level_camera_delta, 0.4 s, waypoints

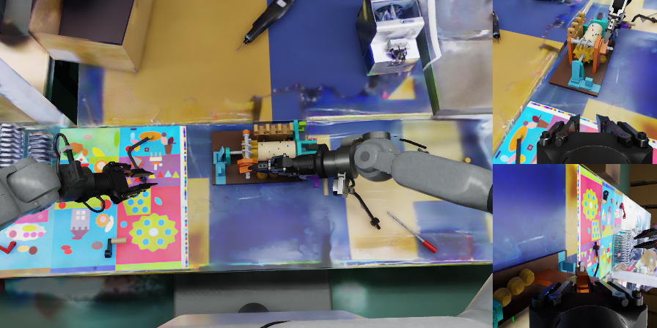R 18 1026 268, -87 50 6, -50 -86 -4, 18. L -224 983 231, 62 74 25, 37 1 -93, 27. Camera 1135, 0 96 26, 100 0 0

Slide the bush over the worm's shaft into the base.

R500500500500501499513 L475505530493507520543
